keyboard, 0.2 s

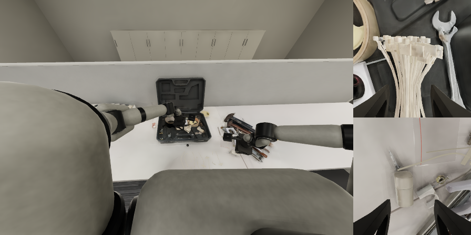R 365 546 284, 6 98 17, 39 -18 90, 45. L 47 559 461, 33 94 0, -20 7 -98, 43. Base. Camera 607, 0 71 71, 100 0 0

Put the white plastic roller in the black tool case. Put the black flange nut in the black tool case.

L> d2 r3 s2
